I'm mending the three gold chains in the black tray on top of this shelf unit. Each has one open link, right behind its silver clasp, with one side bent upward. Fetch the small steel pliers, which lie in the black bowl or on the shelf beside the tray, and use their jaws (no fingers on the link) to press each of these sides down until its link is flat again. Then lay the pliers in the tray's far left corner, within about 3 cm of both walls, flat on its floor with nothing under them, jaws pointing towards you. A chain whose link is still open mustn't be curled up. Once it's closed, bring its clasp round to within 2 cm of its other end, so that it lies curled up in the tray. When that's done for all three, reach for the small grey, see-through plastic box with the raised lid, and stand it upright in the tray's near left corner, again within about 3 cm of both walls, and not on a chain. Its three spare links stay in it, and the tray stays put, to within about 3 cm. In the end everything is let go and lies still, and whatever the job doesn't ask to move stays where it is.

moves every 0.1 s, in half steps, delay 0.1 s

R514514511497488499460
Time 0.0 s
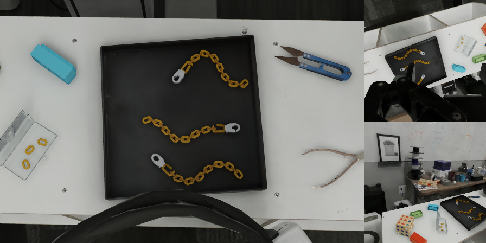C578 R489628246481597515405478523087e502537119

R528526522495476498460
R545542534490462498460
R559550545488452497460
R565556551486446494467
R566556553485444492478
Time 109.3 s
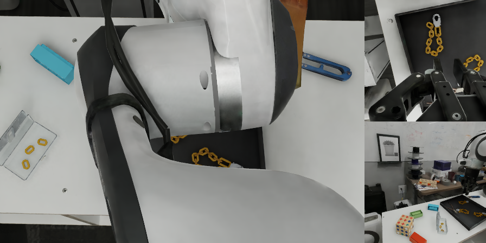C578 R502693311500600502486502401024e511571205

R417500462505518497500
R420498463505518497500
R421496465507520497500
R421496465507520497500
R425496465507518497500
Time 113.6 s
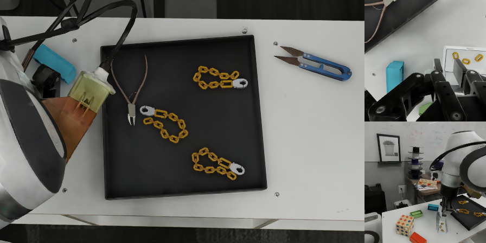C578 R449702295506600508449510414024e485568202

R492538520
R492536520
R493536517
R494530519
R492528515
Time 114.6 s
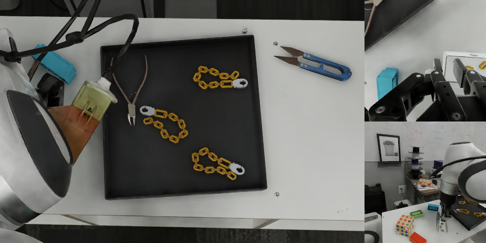C578 R449709294506600508449510414024e484571205

R495514513
R495514513
R495512513
R495512513
R494510512
R497506508
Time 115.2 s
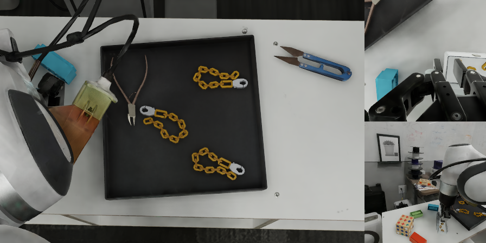C578 R449710295505600508449510415024e484573205

R497502504
hold
hold
R501496497
R500498496
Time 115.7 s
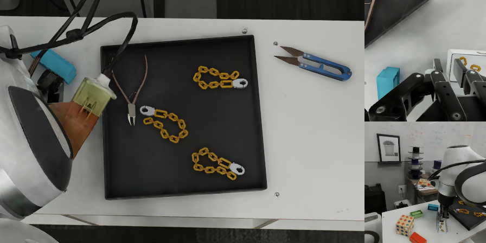C578 R448711296505600508449510415024e484574206

R502498495
R502498495
R502498495
R502498495
R502498495
R502498495
R502498495
R502498495
R501498497
R501498497
R501498497
hold
R501498497500502500476
R501498497500502500476
R501498497500500500479
R501498497500500500489
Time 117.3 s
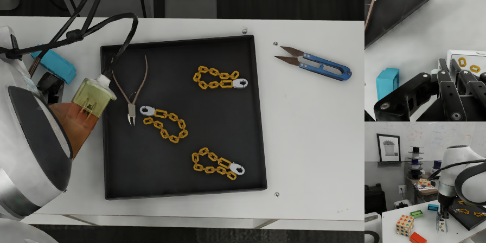C578 R448711296505600508448510415006e483574206

hold
hold
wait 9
R499478498
R498458496
R512434492500506500498
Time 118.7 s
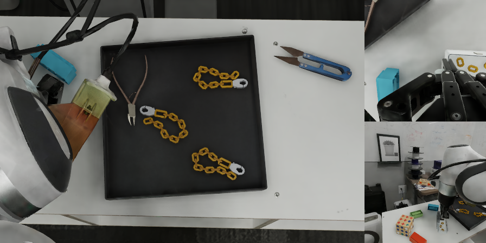C578 R448710296506600508448510415002e484573205

R523420487498512501498
R546436480498528501498
R566458475497540504498
R580482468497550504498
R585498465497552504498
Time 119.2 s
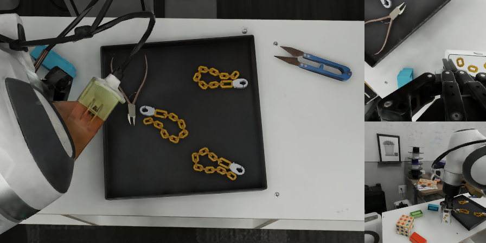C578 R455699295508599508438512422002e486565201

R585502463498554505498
R579500466500554504498
R576498470501554506498
R575496472503554505498
R575496472503556505498
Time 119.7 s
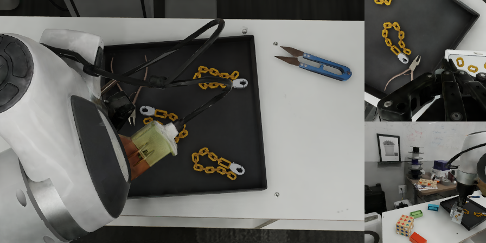C578 R472700289511599504416511446002e489561197

R576496474503556505498
R575496475503556507498
R575496475503554507498
R562508481503546507498
R551518486503538505498
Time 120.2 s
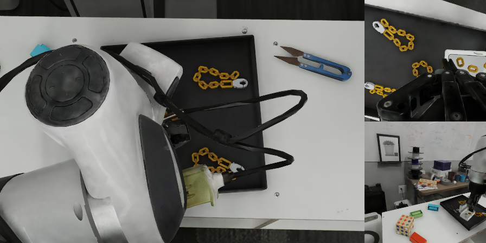C578 R487699284512599500403512477002e492558195

R527532496504526505498
R508538503504514505498
R497538508503508505498
R494540510503504505498
R493538512503504505498
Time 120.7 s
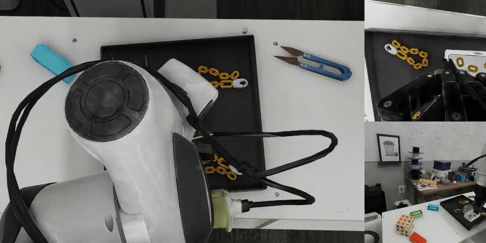C578 R493703281512599499401511489002e493558195

R494536514503504505498
R494530514
R495528513
R494526512
R495528509
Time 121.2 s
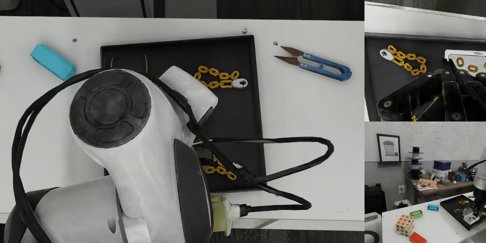C578 R493707280511599499401511490002e493560197

R495526509
R496522511
R494516512
R495514513
R495512513
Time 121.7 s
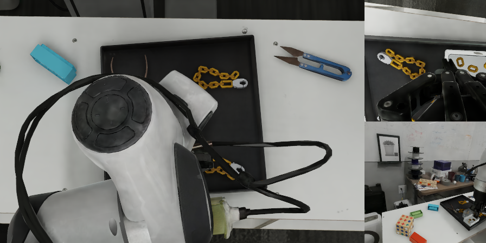C578 R493709279511599499401511490002e493561198

R495512513
R497512512
R498510510
R500506509
R500502509
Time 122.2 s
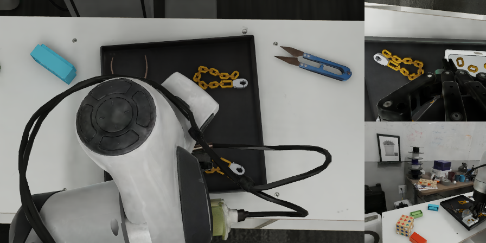C578 R492710280509600500401509492002e493562199

R500498509
R501498506
hold
hold
R500500496
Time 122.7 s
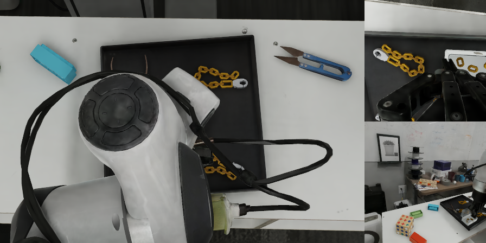C578 R492710282509600501401509491002e493562199

R498500496
R498498496
R498498496
R498498496
R498498496
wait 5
R500498500500500500517
R500498500500500500517
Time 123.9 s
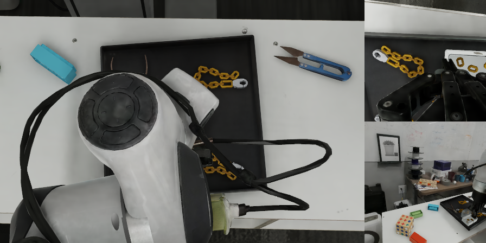C578 R492710281509600500401509491003e493562199

R500500500500500500515
R500500500500500500506
R500478496
R501456493
R502414486
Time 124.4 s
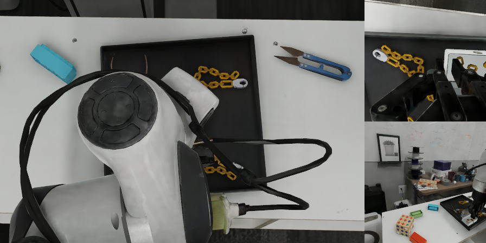C578 R492710281509600500401509491019e493561198

R500382478
R501374442
R500380404500498504500
R501412377501498506500
R500440367499498507500
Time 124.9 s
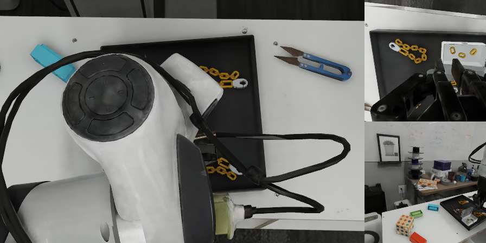C578 R492692278509600500401509492019e495552188

R501460369500498509500
R499470374502498508500
R500472386504498509500
R501474402504500509500
R501478428505500506500
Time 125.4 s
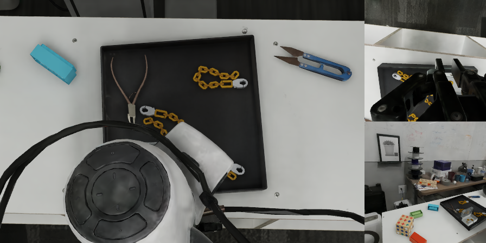C578 R492685257505600497400504491019e498542171

R501480442507500505500
R499484452506500504500
R499488456506500504500
R500488462506500504500
R499490470506500504500
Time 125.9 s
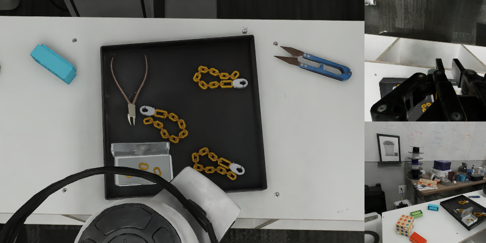C578 R492682247503600497400502491019e500538162

R498492479506500504500
R499492480506498504500
R499492480506498504500
R500492478506500504500
R500492478506500504500
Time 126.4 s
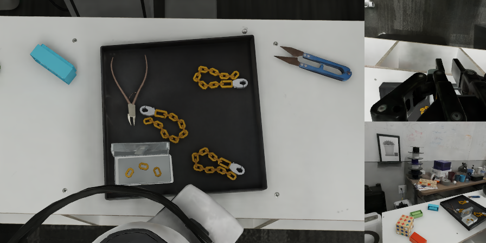C578 R492681244502600497400501491019e500537158

R499494485506500504500
R499496489506500504500
R500496496507500501500
R501498497507500501500
R501498497507500501500
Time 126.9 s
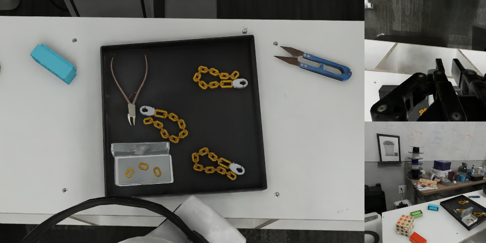C578 R492680242501600497400500491019e501537156

R501498497507500501500
hold
hold
hold
hold
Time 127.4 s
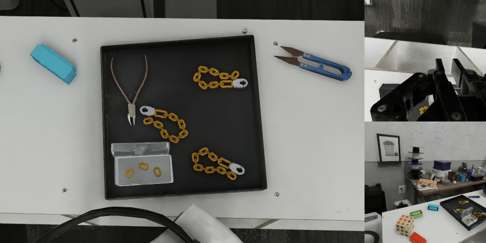C578 R492680241500600500400500491019e501536154

hold
hold
hold
hold
hold
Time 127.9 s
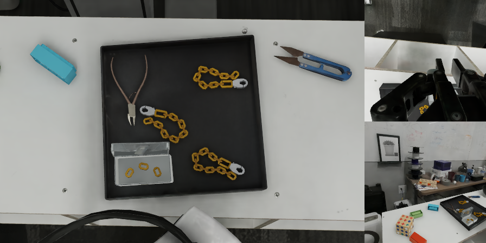C578 R492680241500600500400500491019e501536153

hold
hold
hold
hold
hold
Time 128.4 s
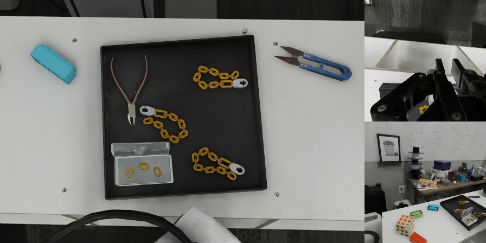C578 R492680241500600500400500491019e501536153

hold
hold
hold
hold
